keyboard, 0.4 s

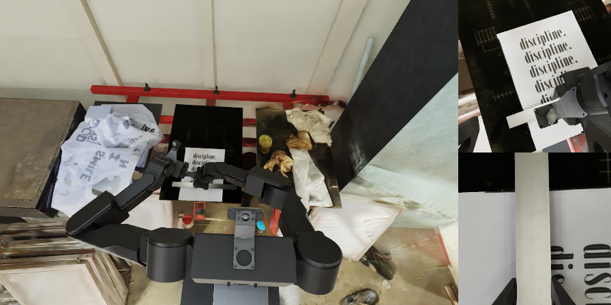R -137 1216 535, -45 89 2, 6 1 100, 25. L -196 1009 537, 23 82 53, 91 1 -41, 84. Camera 1238, 2 86 51, 100 -2 0

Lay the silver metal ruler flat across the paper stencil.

R> d1 f2 s2 x16
